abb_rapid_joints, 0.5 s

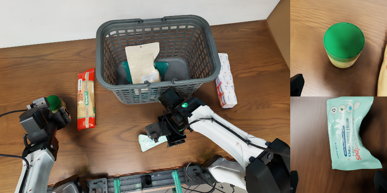R joints 30 78 46 -55 -18 -71, 161 -97 86, -11 28 -95, 98 21 -5, 86. L joints 17 65 25 -2 0 -1, 301 345 108, 72 22 -66, 30 -96 0, 97. Camera 21 -1 830, 39 -5 -92, -13 -99 0
T_ROB_R: MoveAbsJ [29.8,78.5,46.4,-55.0,-18.0,-70.6], vmax, fine, tool0;
T_ROB_R: g_MoveTo 85.6;
T_ROB_L: MoveAbsJ [16.6,64.8,25.1,-2.2,0.2,-0.9], vmax, fine, tool0;
T_ROB_L: g_MoveTo 97.2;

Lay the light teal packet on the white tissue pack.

T_ROB_R: MoveAbsJ [31.7,80.6,49.5,-54.2,-19.4,-72.9], vmax, fine, tool0;
T_ROB_R: g_MoveTo 85.3;
T_ROB_L: g_MoveTo 98.4;
